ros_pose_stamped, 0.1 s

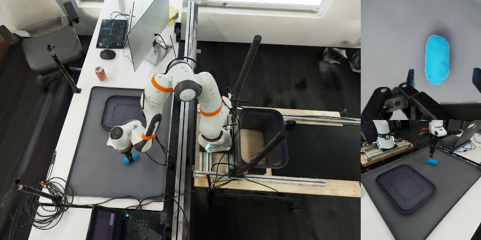R 497 166 95, 0 -1 -100, -54 84 0, 78. Camera 162 598 1485, 2 -45 -89, -100 -7 1
pose: {position: {x: 0.4969, y: 0.1657, z: 0.0945}, orientation: {x: 0.282, y: -0.959, z: 0.002, w: 0.002}}
gripper: {position: 0.0780}

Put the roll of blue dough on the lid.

pose: {position: {x: 0.5014, y: 0.1693, z: 0.0532}, orientation: {x: 0.287, y: -0.958, z: 0.000, w: 0.003}}
gripper: {position: 0.0781}
